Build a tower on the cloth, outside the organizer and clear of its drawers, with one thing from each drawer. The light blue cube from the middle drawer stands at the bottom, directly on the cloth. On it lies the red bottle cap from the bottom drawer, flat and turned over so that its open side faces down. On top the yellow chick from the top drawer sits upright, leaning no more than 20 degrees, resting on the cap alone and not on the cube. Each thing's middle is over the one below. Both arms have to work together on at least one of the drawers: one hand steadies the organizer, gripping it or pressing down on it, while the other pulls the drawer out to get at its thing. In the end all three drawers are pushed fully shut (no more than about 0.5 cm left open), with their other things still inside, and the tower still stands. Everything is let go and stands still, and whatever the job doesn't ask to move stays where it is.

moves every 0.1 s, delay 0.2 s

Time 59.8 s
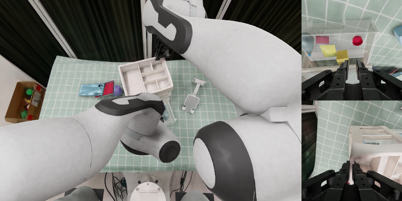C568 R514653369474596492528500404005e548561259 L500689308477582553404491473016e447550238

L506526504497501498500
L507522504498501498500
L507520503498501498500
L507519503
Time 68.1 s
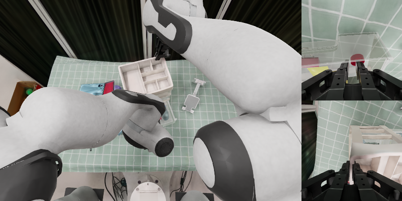C568 R514653369474596492528500404005e548562259 L497705310477584550404488474009e449558256

R499500500500500500540 L501496500
R500500500500500500540 L502491501
R500500500500500500540 L503479501499498498497
R502500500500500499532 L504469501499498496497
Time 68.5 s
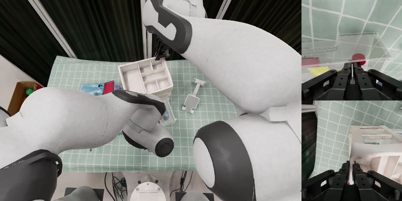C568 R513653369473596492527500404012e548562259 L497705310477584550404489474003e449558255

R505496501501500499519 L504460502497496490497
R506491502501500499507 L501456501496495485497
R510479502 L497455501495493481497
R513468502 L493456501495492479497
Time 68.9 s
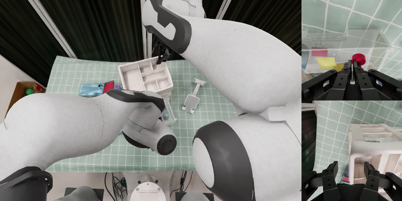C568 R512653369473596492527499404050e548562259 L501698310480586548405495469003e448554249

R516457497498502501515 L493457500495491478497
R518451493496503502515 L494458499495491477497
R519453487492507506513 L494459499496491477497
R518459484489509509500 L494459499496491477497
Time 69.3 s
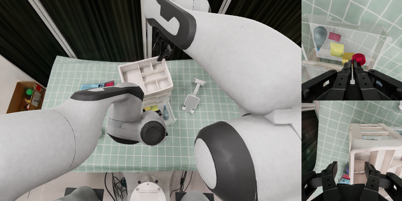C568 R514646369472595490527498404058e549561259 L502686310496591541410515459003e443549236

R519469481486511511500 L494459499497490477497
R520476479484512512500 L497458497497490476497
R520483477483513513500 L501456495497490475497
R520486476483513513500 L502455495497490474497
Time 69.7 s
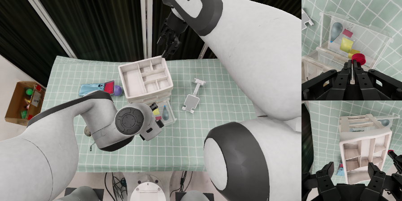C568 R518635364461590482519489403065e552560257 L502675310513592536421532447003e439546223

R520489476483514513500 L502455495497490474497
R520491475483514513500 L501457496497490475497
R520494473483514513500 L500458497497490475497
R520496471482514513500 L499459499496491475497
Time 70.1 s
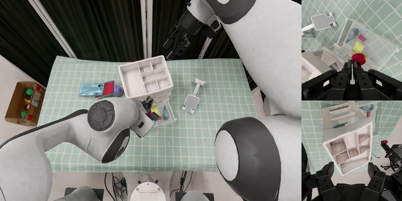C568 R523630357445579472510473404065e557560257 L504662310533588535440548436003e428545216

R519496469482514513500 L499459502496491475497
R518495467482514513500 L498459504496491475497
R516495466482514513500 L497460508497490475497
R514494464483514513500 L496462512497490475497
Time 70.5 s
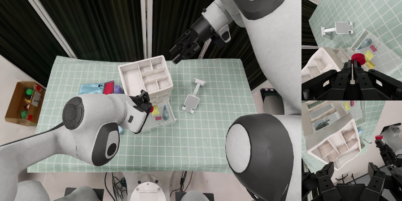C568 R528629350430564467503456410065e561560257 L505650310550579535462557427003e413547216

R507494463483514513500 L495466517497490475497
R502494463482514513500 L494469521497490475497
R492496465482514513500 L494471526497490475497
R485497468482514513500 L494472530496490474497
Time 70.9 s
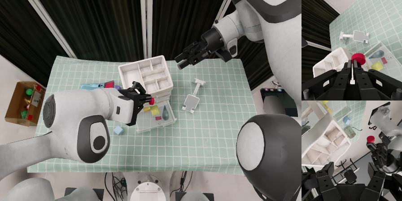C568 R531628342418546466500440420065e564559254 L504640314564566539486560421003e397552221

R478499473482514513500 L493473534497490475497
R474499477482514513500 L493474536497491476497
R470500480483513511500 L493478532498493481497
R467501482484512510500 L493481528500495486497
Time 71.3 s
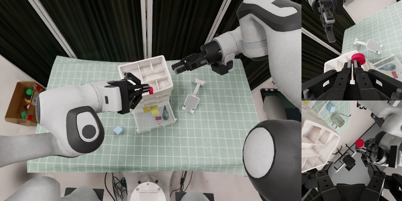C568 R526627336408526471500426433065e565557251 L503633322574552544510556418003e383562233

R474501485489509505500 L494486521501497492497
R475502487493506502500 L494490516503498496497
R477502489497505499500 L495493512504499499497
R478502491498504498500 L495495511504499501497
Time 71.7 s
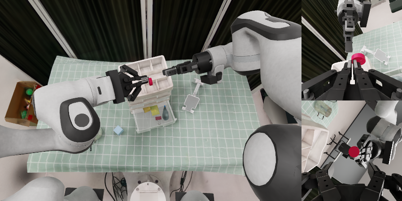C568 R517628332403510477505417444065e564556250 L502629327578542545522550416003e375572241

R484502492499504497500 L495496511504499501497
R486502492499503497500 L495496511504499501497
R489503493499503497500 L496497509503499501497
R489503494499503497500 L497499506
